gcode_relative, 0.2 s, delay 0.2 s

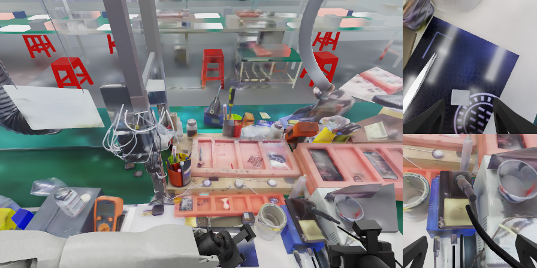R 360 -319 221, 79 -9 -61, 0 -99 14, 89. L 391 -47 46, 23 -44 -87, -89 -45 0, 50. Base. Camera 158 60 789, 74 1 -67, 1 -100 0

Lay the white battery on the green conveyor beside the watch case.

T2 G91 G1 X1.9 Y0.7 Z0.9 A0.1 B-0.1 C-0.1 S50.2
